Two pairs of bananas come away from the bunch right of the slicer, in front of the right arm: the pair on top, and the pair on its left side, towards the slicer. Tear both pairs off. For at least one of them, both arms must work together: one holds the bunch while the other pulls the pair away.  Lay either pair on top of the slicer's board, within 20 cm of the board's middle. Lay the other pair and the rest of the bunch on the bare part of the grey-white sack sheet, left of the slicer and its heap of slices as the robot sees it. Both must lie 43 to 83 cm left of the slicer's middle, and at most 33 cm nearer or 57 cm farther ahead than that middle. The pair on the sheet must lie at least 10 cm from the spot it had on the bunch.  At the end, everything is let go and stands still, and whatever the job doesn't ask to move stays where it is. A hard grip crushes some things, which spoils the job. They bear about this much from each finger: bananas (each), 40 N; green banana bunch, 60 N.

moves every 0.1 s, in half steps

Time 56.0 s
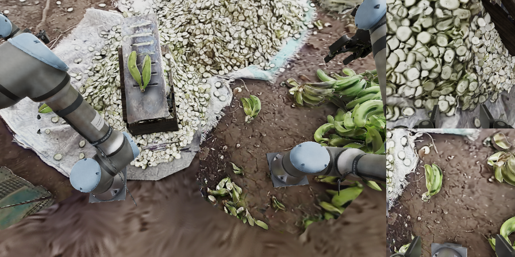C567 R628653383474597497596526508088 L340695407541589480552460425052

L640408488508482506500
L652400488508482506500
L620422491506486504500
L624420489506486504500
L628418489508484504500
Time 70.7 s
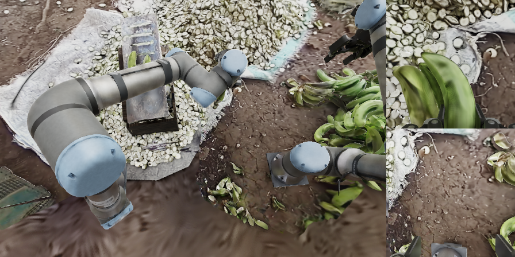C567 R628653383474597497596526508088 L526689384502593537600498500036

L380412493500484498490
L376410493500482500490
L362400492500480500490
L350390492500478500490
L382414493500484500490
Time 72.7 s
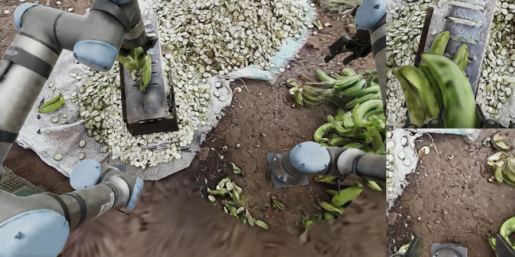C567 R628653383474597497596526508088 L448634380489593534593498537036

L380410491502484498490
L376408491502484498490
L364398492500482498490
L351390490500480500490
L384412491500484500490
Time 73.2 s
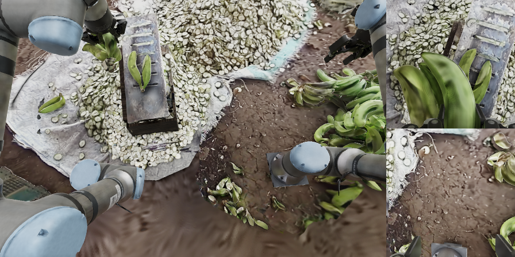C567 R628653383474597497596526508088 L428620380486593533589497545036

L420438491500488500490
L456462494502492500490
L478480495
L490488496
L496492498
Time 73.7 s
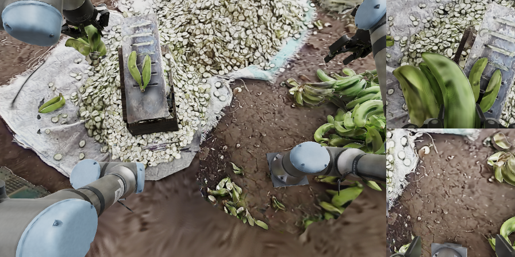C567 R628653383474597497596526508088 L421614379485593533587497549036

L498494498
hold
hold
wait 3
L499506514
L486520549498498500490
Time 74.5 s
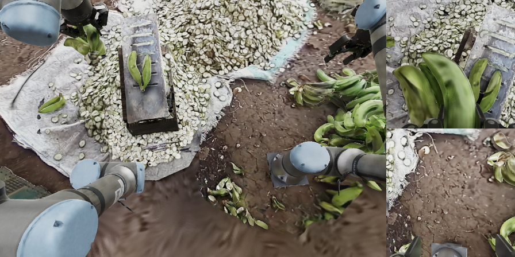C567 R628653383474597497596526508088 L420613379485593533587497549036

L464542604
L431574669496494498490
L391612729496490498490
L404600692496490498490
L365634722496488498490
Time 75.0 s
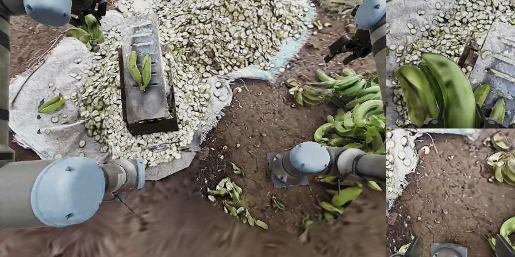C567 R628653383474597497596526508088 L410624403484594531585497552036

L393606663498492500490
L346650694498490498490
L376620645498492500490
L319672678498490498490
L355638632498492498490
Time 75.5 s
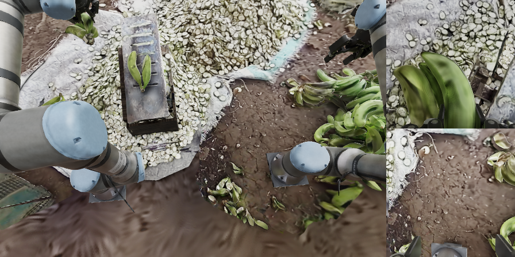C567 R628653383474597497596526508088 L393641427483594530583497556036

L296696654498488498490
L338656613498492498490
L281716623498488498490
L327670589498492498490
L275728587498488498490
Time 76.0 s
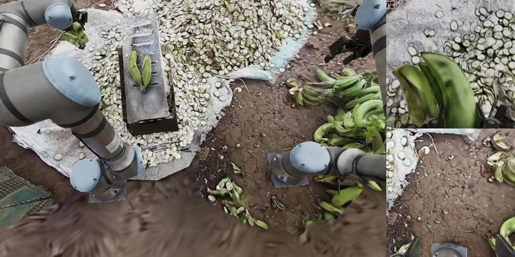C567 R628653383474597497596526508088 L362670449483594528579497561036

L326678559498492498490
L280732551498488498490
L331680531498492500490
L292726516498490498490
L342674506498492500490
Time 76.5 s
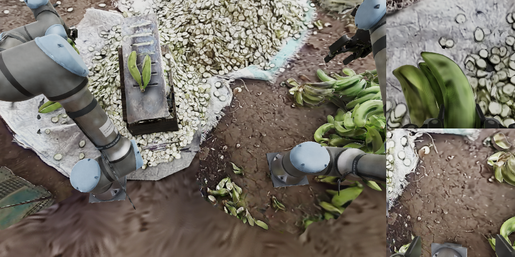C567 R628653383474597497596526508088 L333700457482595526576497565036

L315712490500490498490
L363662486500492498490
L347690472500492498490
L346696458500492498490
L378658463500494500490
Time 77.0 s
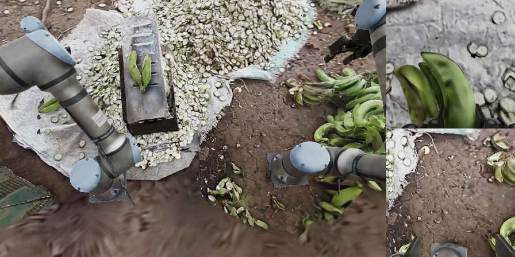C567 R628653383474597497596526508088 L312724455481595526574496568036

L390648458500494500490
L419614465
L445580474
L467552481
L484530489
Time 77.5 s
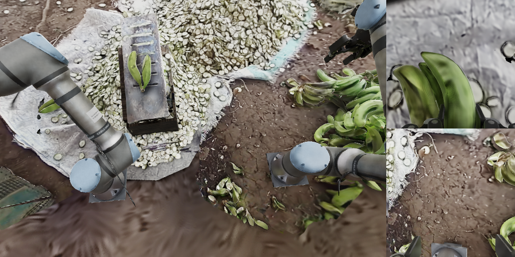C567 R628653383474597497596526508088 L298743450480595525572496569036

L492516492
L496510494
L498506496
L500506496
L500504498
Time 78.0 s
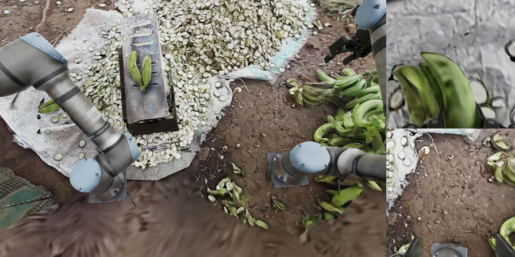C567 R628653383474597497596526508088 L297744450481595525572496570036

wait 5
L500500502
L500502502
L500504502
L500506500
L500506502
L500506502
